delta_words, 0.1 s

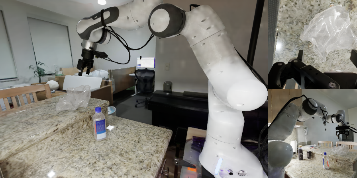R -329 106 817, -30 95 4, -16 -1 -99, 87. Camera 315, 0 24 97, 100 1 0

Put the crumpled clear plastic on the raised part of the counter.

R left 1 down 1 away 1 tipaway 0 open 1
